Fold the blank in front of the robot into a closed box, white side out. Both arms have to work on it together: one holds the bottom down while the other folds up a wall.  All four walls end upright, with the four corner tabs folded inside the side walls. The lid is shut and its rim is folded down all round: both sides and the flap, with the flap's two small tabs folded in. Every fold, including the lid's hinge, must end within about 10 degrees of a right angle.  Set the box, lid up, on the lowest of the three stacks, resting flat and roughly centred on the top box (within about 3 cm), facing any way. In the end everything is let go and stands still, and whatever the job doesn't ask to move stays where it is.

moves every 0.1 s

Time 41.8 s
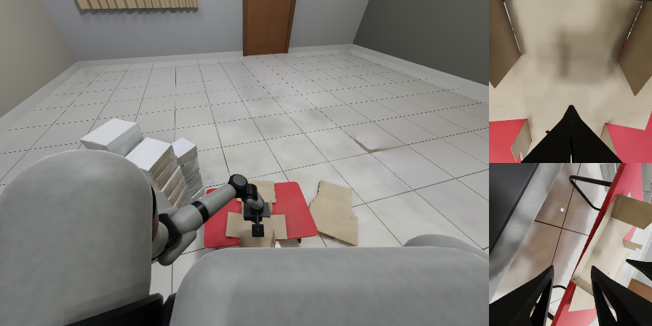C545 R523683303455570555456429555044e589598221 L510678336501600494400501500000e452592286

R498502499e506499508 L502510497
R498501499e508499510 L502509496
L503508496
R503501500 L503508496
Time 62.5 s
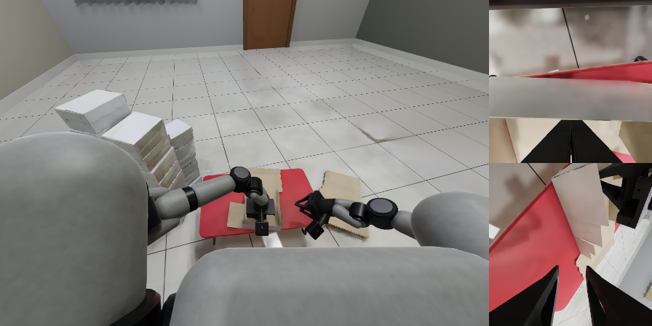C545 R552645334443569544438428532032e620565252 L515662328499600493400499502000e447579288

R499502482499504500500 L500494481
R498502481498503501500 L500494480497501500500
R499503486 L500494482497501500500
R497503487498502501500 L500494481497502500500e492496498
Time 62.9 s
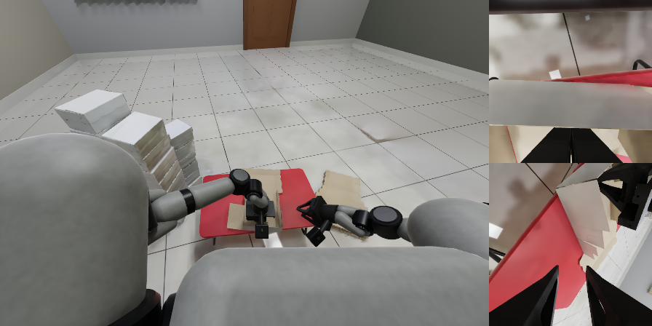C545 R552645329445569546440429535032e622561251 L515662326499600493400499502000e445579287

R495502486499503501500 L501493481497502500500e493495499
R493502480498503501500 L501492481497502500500
R495503480497503501500 L500492481497501500500
R495502482498503501500 L500493480497502500500
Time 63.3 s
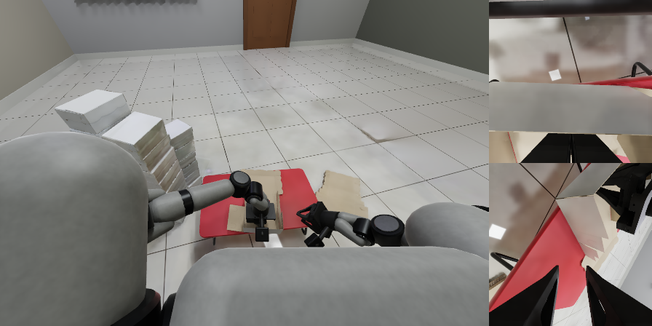C545 R551645324447570548442429539032e623557250 L515662324499600494400499502000e444578287

R495502483498504501500 L500494480497502501500
R494502481498504501500 L501493480497502500500
R495502487 L501493481496502500500
R493502489499501501500 L500493484496501500500
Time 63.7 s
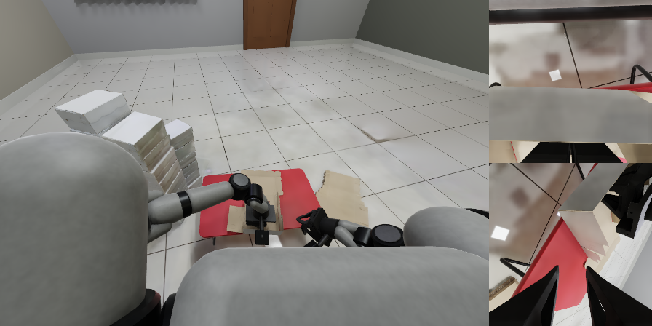C545 R550645319448570549445429543032e623555250 L515662322499600494400499503000e443578286

R490502490499503501500 L502493486497501500500
R486503486498503501500 L502493486497501500500
R486503485498503501500e497502501 L501493486497501500500
R487503487498503501500e497502502 L501493486496502500500
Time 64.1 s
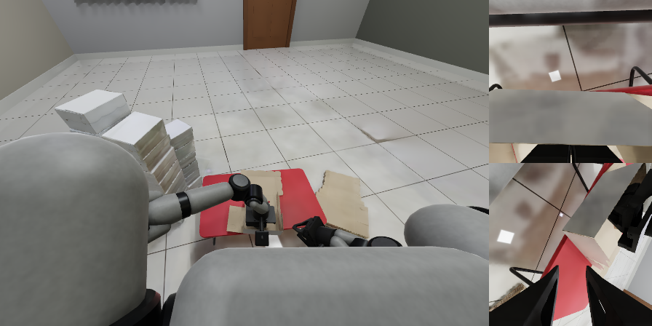C545 R544647311449571548448430549032e623556249 L515662320499600492400499503000e442578286

R489497497501503501500 L501495491
R493495504503504499500 L501496497
R491501493 L501497499
R486502493498502502500 L501499502
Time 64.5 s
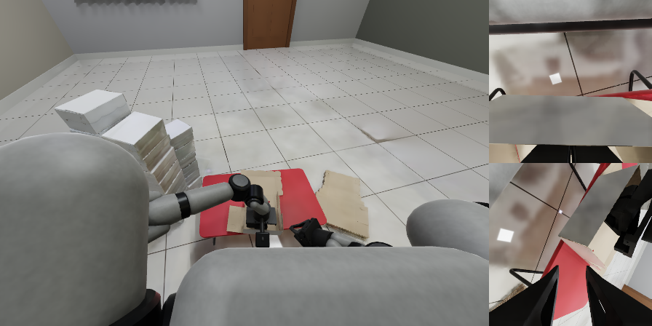C545 R542646311452570552449429549032e622558249 L515661318499600490400499504000e442578286

R486502498499503501500 L501499506500500500500
R482501498499504501500e494512501 L503499508e504496506
R483501497498504502500e494510504 L502500509501499500500e504496507
R488499506 L505498511
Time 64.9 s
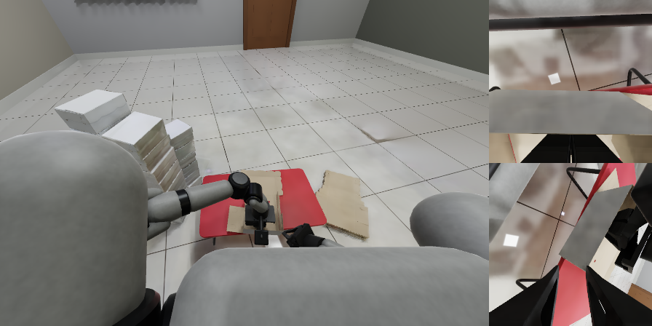C545 R536647309452571552453429553032e620562248 L514661320498600491400498503000e443577287

R493497511502503499500 L506499507
R490501501 L505499507
R489503497499502501500 L505498508
R490503497498502501500e495506506 L505498507
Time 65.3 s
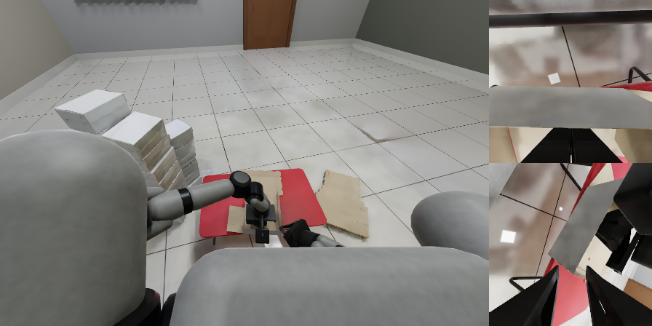C545 R533647310454571554455429554032e619565248 L515661321498600490400498503000e444577288

R491502498e496503508 L505498506
R497499505 L504498506
R500498508 L505498507501499499500
L505498508
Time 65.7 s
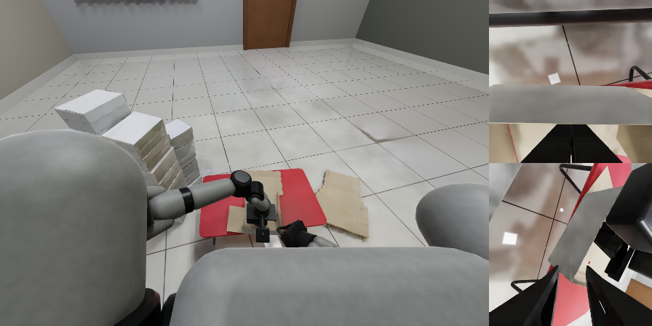C545 R531646310454571554455429555032e618565250 L515661322498600490400498503000e444577288

L505498510
R500502500e498497509 L504498510
R500502500e498496510 L504497509
R500499504 L504497509
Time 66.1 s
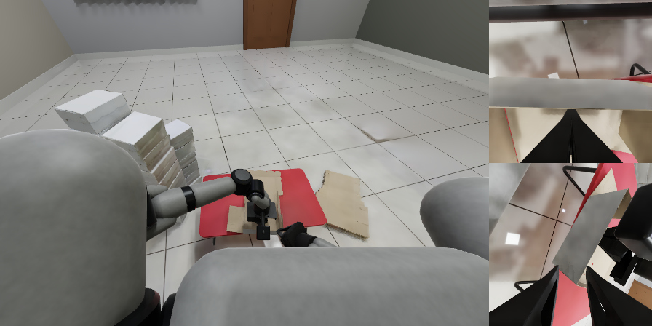C545 R531648309455572553455431556032e618564252 L516661324498600491400498502000e445577289

R500498504 L505497509501499499500
R499501498 L505498509
R500502498 L505498509
R499501498e498496509 L504498510
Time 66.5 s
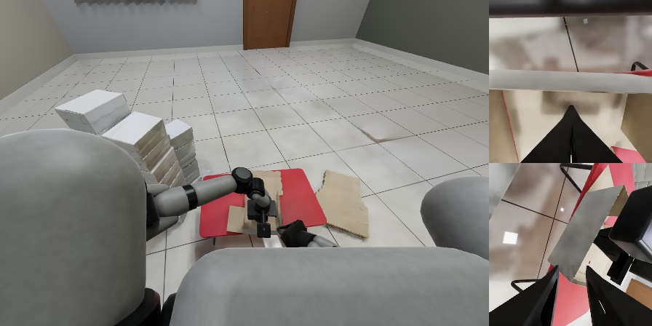C545 R531647310455571554455430555032e618564252 L516661326498600491400498502000e446577290

R500502499e498496510 L504497510
R501500503 L505497509
R501500503 L504497507
R499501498 L504498504
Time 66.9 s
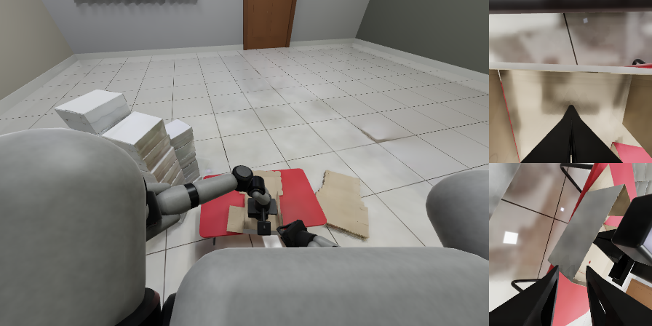C545 R531647310455571554455430555032e617563254 L516661327498600491400498502000e447577290

L503498504
R500502498 L503498504
R500502499 L503498504
R501502499 L503498503
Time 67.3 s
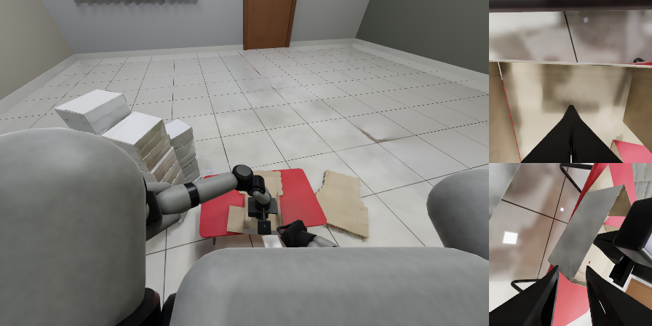C545 R531647310455571554455429555032e617563254 L517661328498600491400498502000e447577291

L502500502
L501501501
hold
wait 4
R495501501501503500500 L500503499501501499500
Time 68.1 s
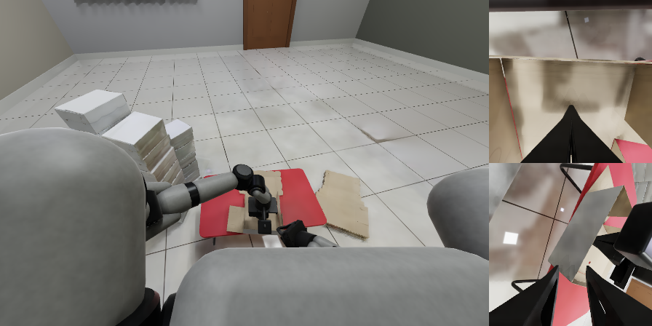C545 R532646311456571555456429555032e617563254 L517660329499600492400499502000e448577291

R490500501501505499500 L499505499502503499500
R489499500 L498507498
R493501497 L498508497
R498501499 L498508497
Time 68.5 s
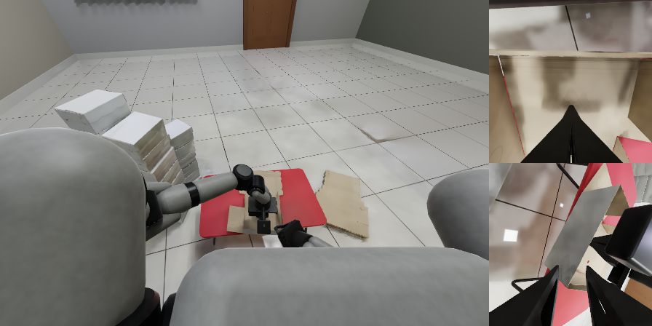C545 R529646311458571557457429556032e616566254 L517661330500600494400500504000e448577291

Re499497507 L498509496
Re499497507 L500507495
R500499504 L501505495
R501497509 L500504496
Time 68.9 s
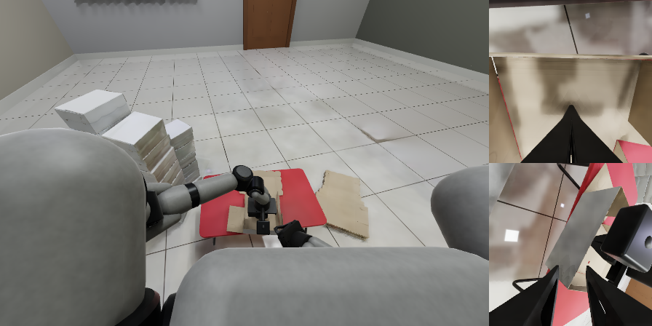C545 R529646311458571557457430557032e616565256 L517662329500600494400500504000e448577291

R499499506 L500504496
R500499507 L500504497
R500499508 L500503498
R499500506 L500503498
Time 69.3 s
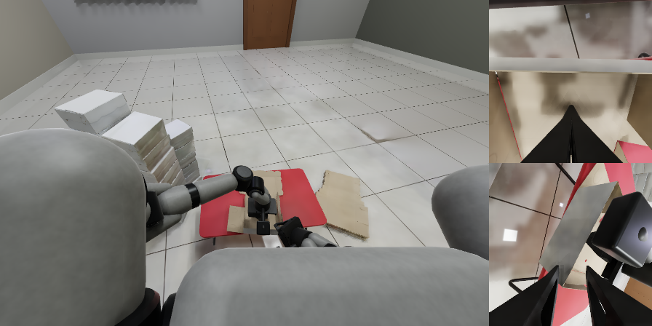C545 R529646314458571557457429556032e616565256 L517662329500600494400500504000e448577291

R498501505 L500503498
R499501503e498496509 L499503498
R500502500e499496509 L499502499
R505500496 L499502499
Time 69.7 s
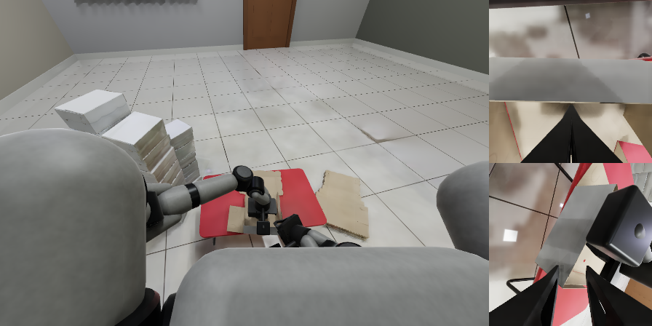C545 R529645315458571557457429556032e616564258 L517662329500600494400500504000e448577291

R509500493 L499503499
R513501489 L499503499
R514500488 L499503498
R512499488 L499503499
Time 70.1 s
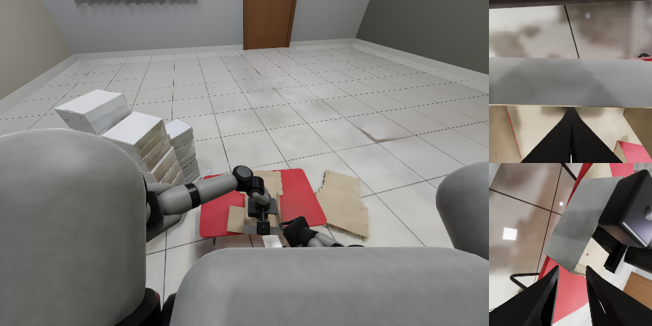C545 R534645313458570557457429556032e617560257 L517662329500600494400500504000e448577291

R512499488 L499502499
R512499488 L499502499
R507500490e501487505 L499502499
R509501496499499501500e500487507 L499502499
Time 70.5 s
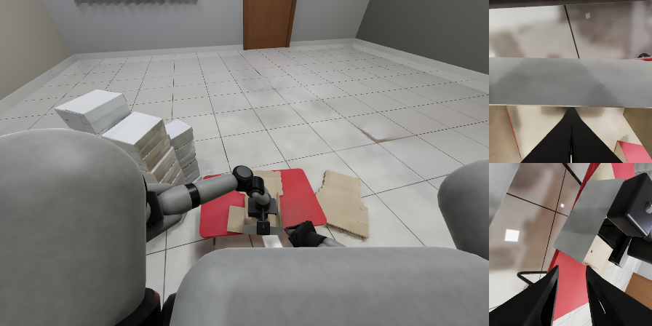C545 R538644309457571556457430557032e619555256 L517662329500600494400500504000e448577291

R513501506501498500500 L499502499
R516499510502497499500 L499502499
R518502506500497498500 L499502499
R519503505500497498500 L499502499
